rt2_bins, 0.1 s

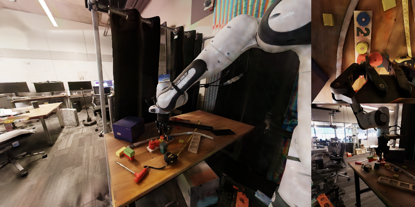R 547 29 86, 3 -1 -100, -99 11 -3, 36. Camera 135 471 457, 71 -66 -24, -69 -72 -3

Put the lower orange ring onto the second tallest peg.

0 133 131 126 128 128 131 255
